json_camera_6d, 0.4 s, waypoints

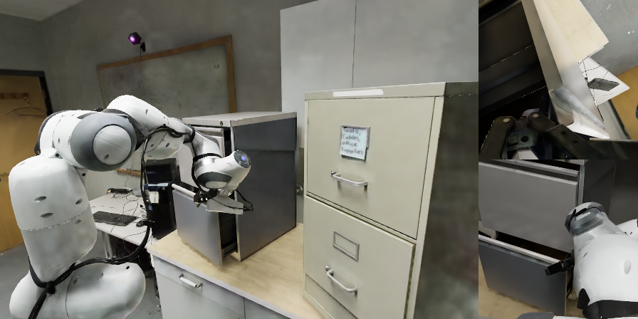R -133 199 1042, -42 59 69, -90 -20 -38, 83. Camera 760, -5 -97 -24
{"arm": {"position": [-0.133, 0.199, 1.042], "rotation": [0.087, 0.786, -0.612, -0.903, -0.197, -0.382], "gripper": 0.083}}

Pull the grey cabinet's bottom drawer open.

{"arm": {"position": [-0.190, 0.215, 0.990], "rotation": [0.155, 0.736, -0.659, -0.882, -0.197, -0.428], "gripper": 0.083}}
